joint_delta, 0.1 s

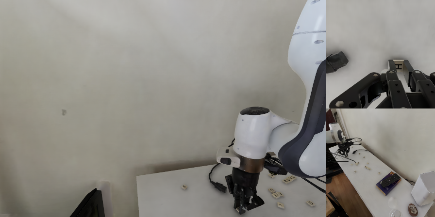R joints 7 43 5 -132 -45 174 -33, 421 159 17, -1 0 -100, -100 0 1, 18. Camera 129 547 494, 89 -34 -29, -36 -93 0

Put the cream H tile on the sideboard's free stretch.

R504506494504497509502482
